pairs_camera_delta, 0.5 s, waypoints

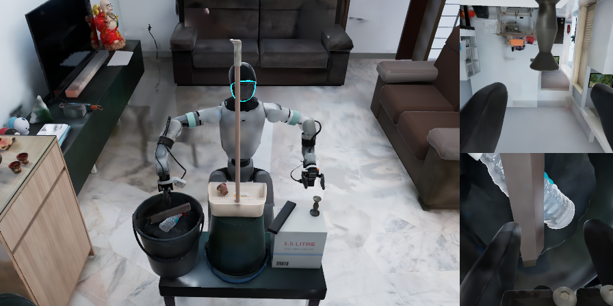R -268 219 1634, 8 98 19, 16 17 -97, 46. L 378 152 1701, -3 72 -69, 100 3 -2, 67. Camera 1900, 0 -82 -58

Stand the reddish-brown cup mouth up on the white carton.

R: position x=-7 y=-1 z=+3 rotation rx=+0.1 ry=+0.5 rz=+1.0 grip=+5 | L: position x=+0 y=+0 z=+0 rotation rx=+0.1 ry=+0.1 rz=+0.0 grip=+1
